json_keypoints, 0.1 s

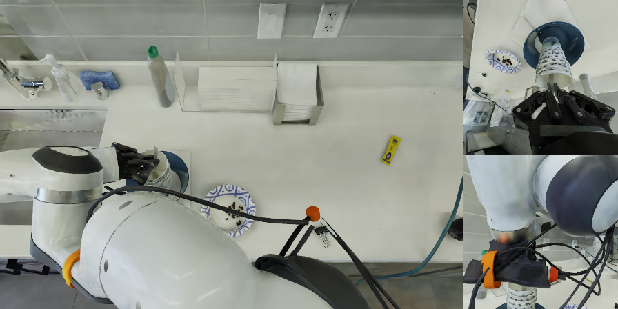R 528 321 171, 45 -48 -75, 70 72 -4, 10. Camera 204 112 852, 45 1 -89, 2 -100 -1
{"arm": {"points": [474.6, 378.6, 261.4, 517.8, 310.2, 171.5, 538.7, 331.8, 170.2]}}

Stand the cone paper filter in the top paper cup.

{"arm": {"points": [472.7, 377.5, 258.2, 522.8, 314.7, 168.5, 536.7, 329.2, 168.3]}}
